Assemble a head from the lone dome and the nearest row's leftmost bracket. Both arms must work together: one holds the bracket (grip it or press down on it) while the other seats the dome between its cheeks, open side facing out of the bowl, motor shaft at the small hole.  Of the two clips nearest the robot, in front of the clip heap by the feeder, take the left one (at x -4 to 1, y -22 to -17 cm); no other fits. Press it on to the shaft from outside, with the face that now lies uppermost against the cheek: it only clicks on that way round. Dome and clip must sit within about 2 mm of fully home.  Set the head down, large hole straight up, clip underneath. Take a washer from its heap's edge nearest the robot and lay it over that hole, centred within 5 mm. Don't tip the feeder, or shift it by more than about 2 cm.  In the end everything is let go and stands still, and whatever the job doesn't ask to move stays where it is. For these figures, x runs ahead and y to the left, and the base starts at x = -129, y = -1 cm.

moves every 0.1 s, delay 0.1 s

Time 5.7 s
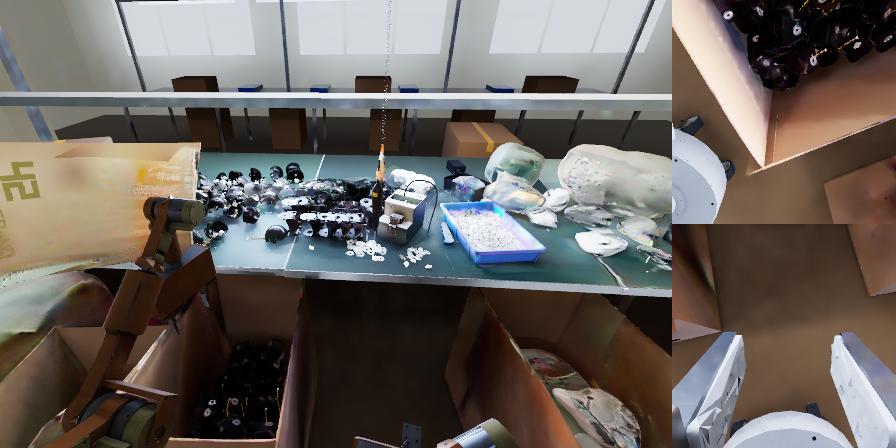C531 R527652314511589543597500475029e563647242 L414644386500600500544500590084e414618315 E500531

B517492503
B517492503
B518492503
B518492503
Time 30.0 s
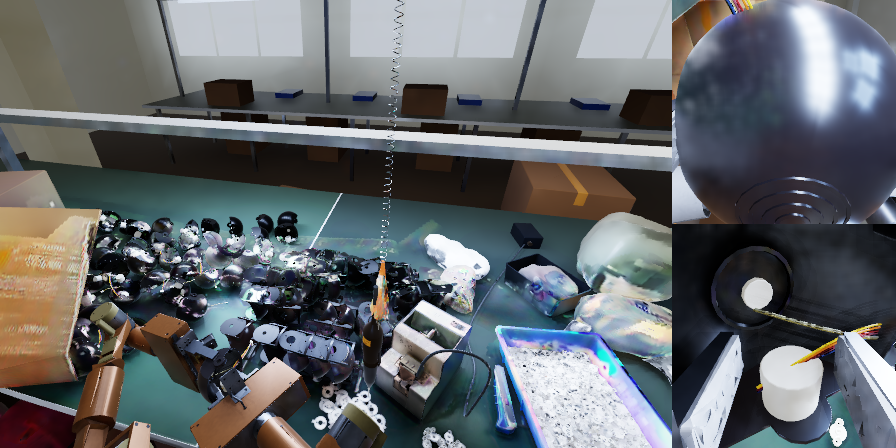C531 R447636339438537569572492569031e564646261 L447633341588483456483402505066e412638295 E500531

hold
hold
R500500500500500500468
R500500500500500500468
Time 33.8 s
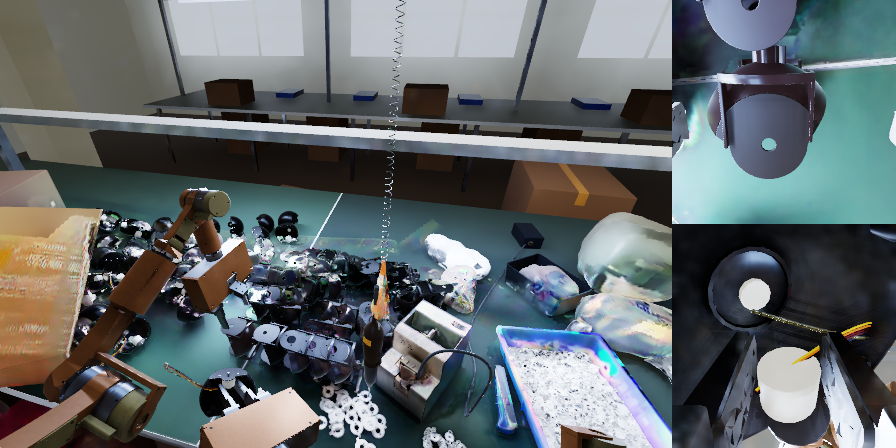C531 R450635335433511573427477436021e582640288 L440645386514599494463499407073e405612321 E500531

R501501500510498492490e503507490
R500502499505499496490
hold
hold
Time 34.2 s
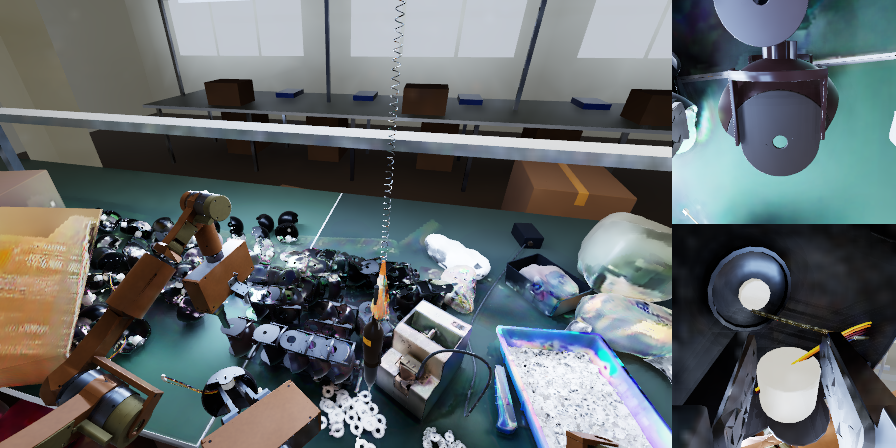C531 R451635335432510573427489433021e584641286 L440645386514599495463500407073e404613320 E500531

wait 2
L501505500
L502510501
L503519502499499501500
L505526503499498501500
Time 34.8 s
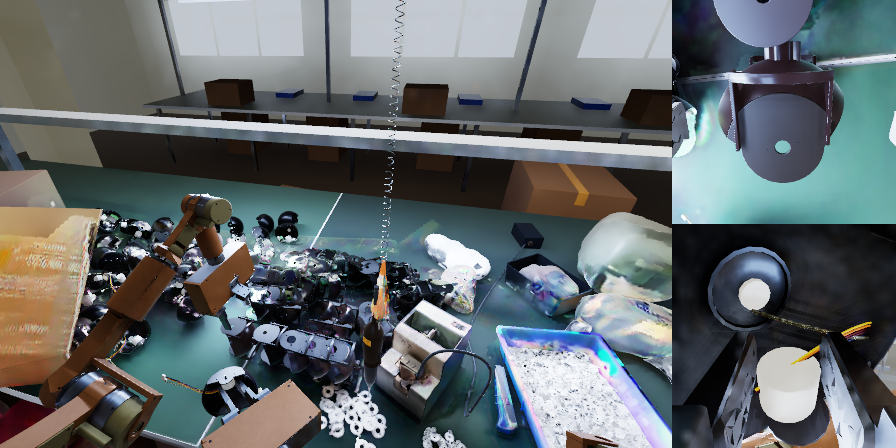C531 R451635335432510573427489433021e584641286 L441650387514599495464500407073e404614319 E500531

L503523502
L501518501
L501514500
L500511499
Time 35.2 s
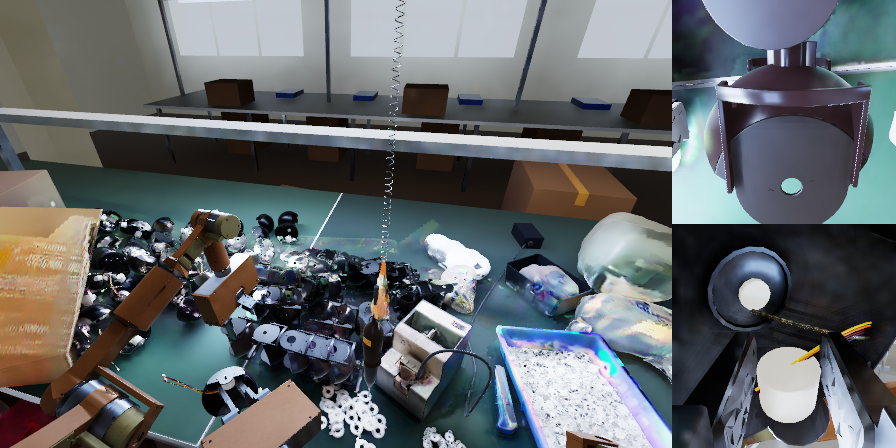C531 R451635335432510573427489433021e584641286 L442658387514599495465500406073e405616318 E500531

L500507500
L500505500
L500502500
hold
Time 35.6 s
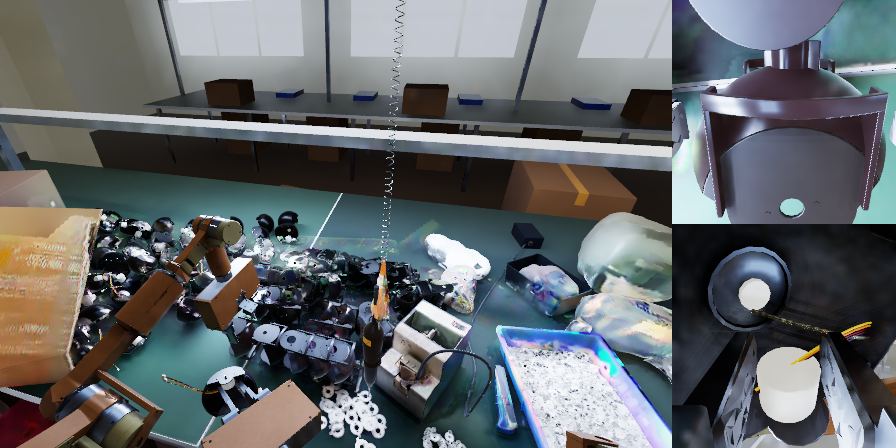C531 R451635335432510573427489433021e584641286 L441660387514599494465500406073e405617317 E500531

L500500500500500500492
L500500500500500500492
L500500500500500500485
L500500500500500500485
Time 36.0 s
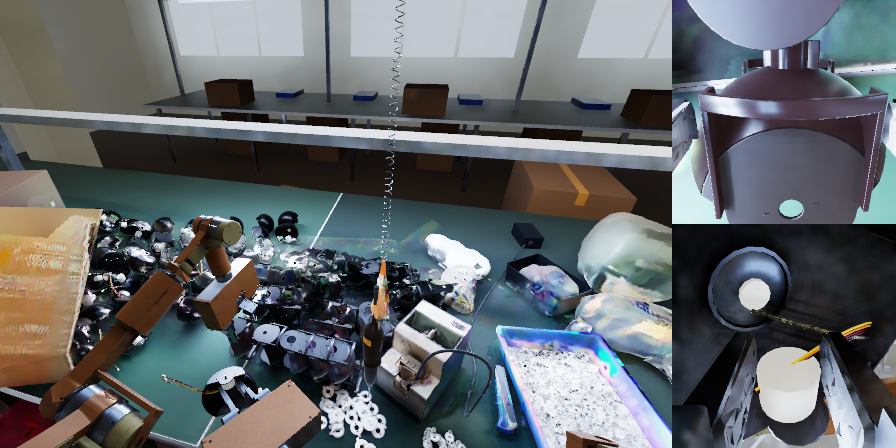C531 R451635335432510573427489433021e584641286 L441660387514599494465500406059e405617317 E500531

L500500500500500500485
L500500500500500500492
L500500500500500500492
L501500500500500500492
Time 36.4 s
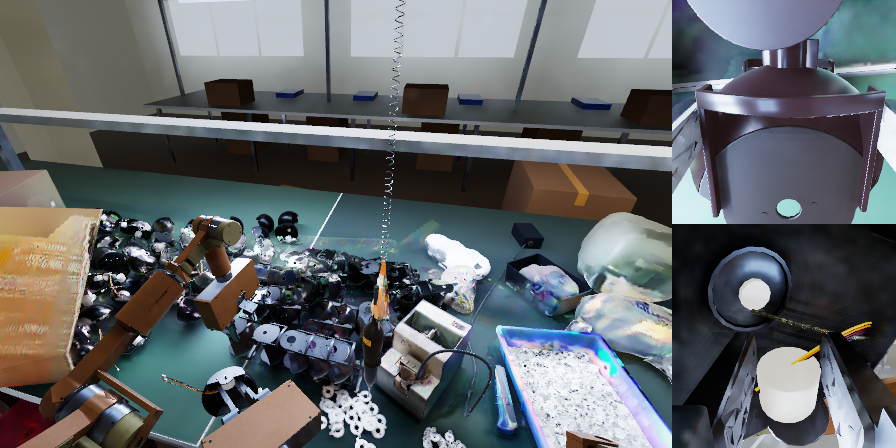C531 R451635335432510573427489433021e584641286 L441660387514599494465500406058e405617317 E500531

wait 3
R500500500 L498498501
R501500501 L496495501
R500500501e499511481 L487493504
R500500502e498514474 L479492508
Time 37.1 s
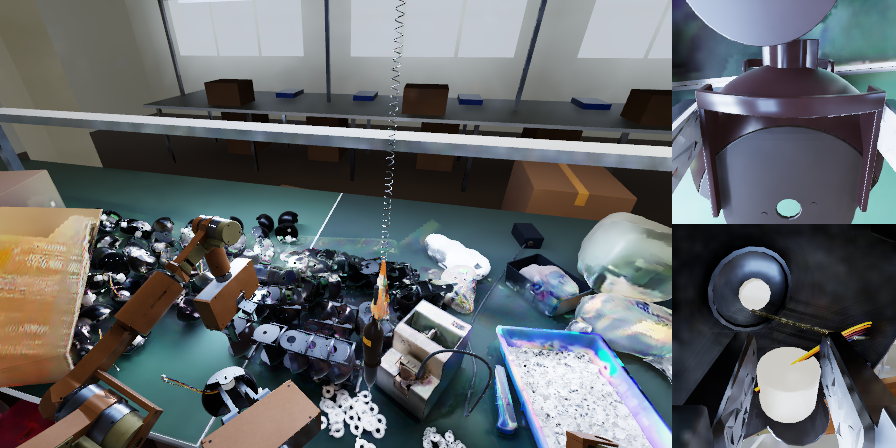C531 R451634335432509573427490433021e583641285 L439659388513599494464499407058e404616318 E500531

R500501502 L480478504499491501490
R500500503 L483466499498483502490
R500500502500501501490e496511476 L490461495497477504490
R500500503e495514469 L496460491495472505490
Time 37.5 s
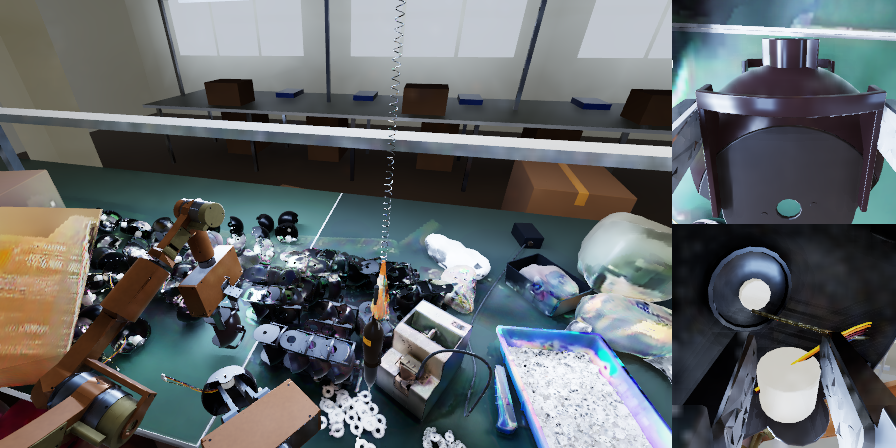C531 R450634336432509573426489433021e583644279 L431647388511599494489495401058e403613320 E500531

R500502502 L503474489495469505490
R501500503 L507490489495467506490
R501500503e496507482 L510498488494466506490
R500500504e495508478 L510499488494465506490
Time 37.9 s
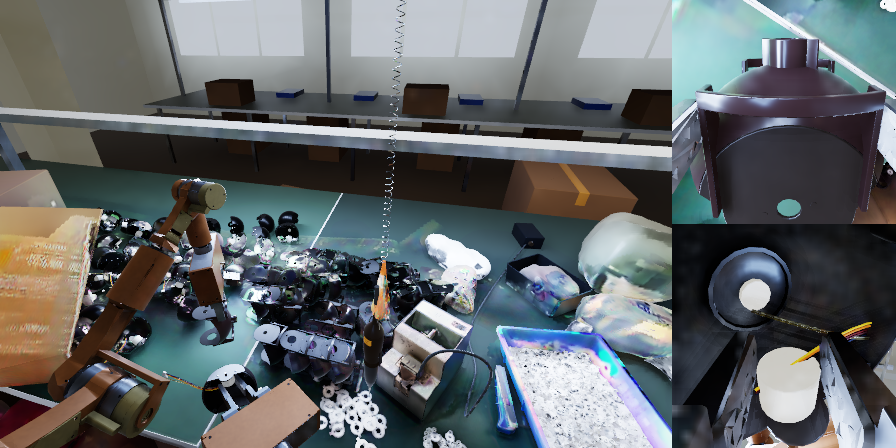C531 R450635337433509573426488434021e581647273 L433640383506599490540489409058e410611321 E500531

R501501503 L510500488495466506490
R501501503 L511500488495466506490
R501500503500501500490 L511500487494466506490
R501500503e495505484 L510500488494466506490
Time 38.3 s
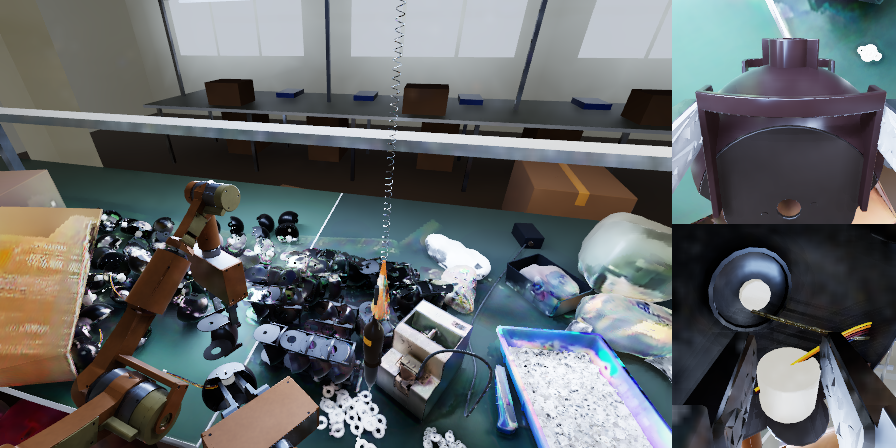C531 R450635337433509574426488434021e580648269 L437640377503599485582489444058e418612319 E500531

R500500503e495505483 L510500488494466506490
R501502503 L511500488495466506490
R501501504 L510499486495468506490e510502495
R501500504 L510498484495469505490e508504495
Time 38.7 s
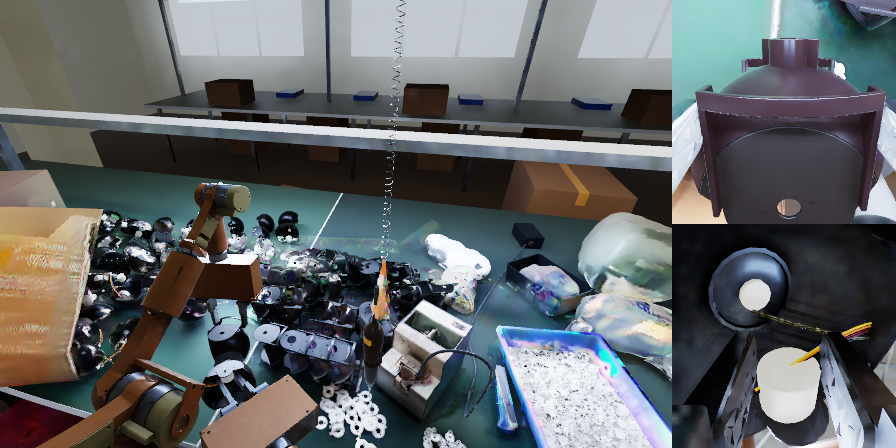C531 R450635338433509574426487434021e578649266 L442640372504597478600495495058e426612316 E500531

R501500503500501500490e496503488 L508496482496477504490
R501500503e495503486 L507494480497485502490
R501501502 L505496485499491501490
R502501503 L504498490499495501490
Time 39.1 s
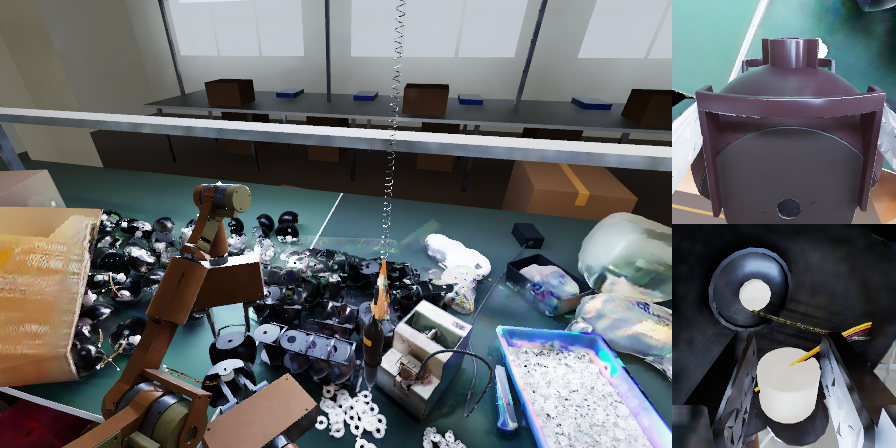C531 R449635339433509574425487435021e577650264 L444638365506597476598500522058e429613314 E500531

R502501502 L502499496
R502500502 Le494502501
R502500502 Le493502501
R502501502
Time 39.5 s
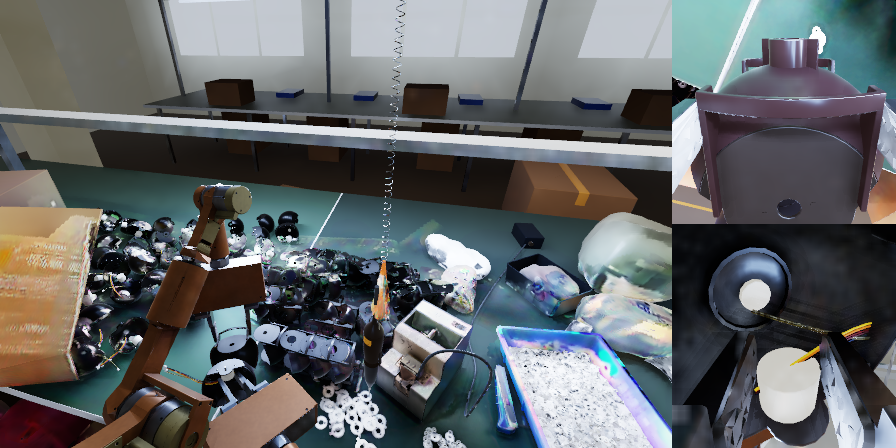C531 R450635339433509574425487435021e577650264 L445637363506597475597500524058e430614313 E500531

hold
hold
hold
hold
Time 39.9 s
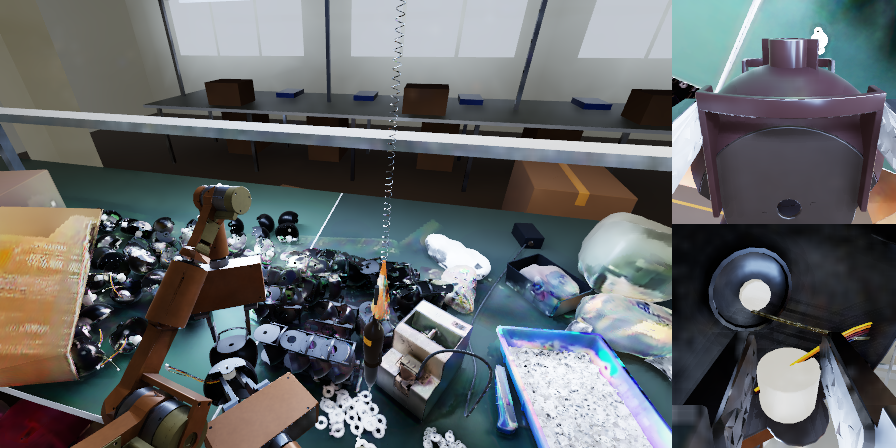C531 R450635339434509574425487435021e577650264 L445637363506597475597501524058e429614313 E500531

R499501503
R498502507
R498502508
R498502508
R498503508
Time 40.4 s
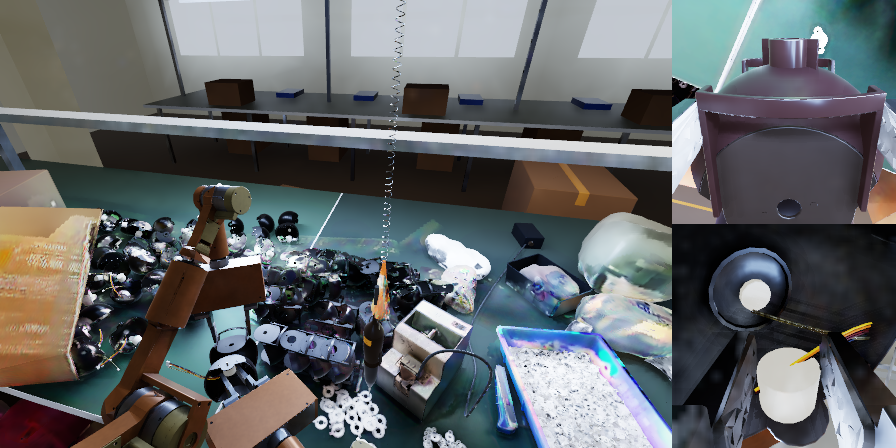C531 R449637342434509574425488435021e576649265 L445637363506597475597500524058e429614313 E500531

R498503508e495499497
R498502508e495500497
R498503508
R498503508
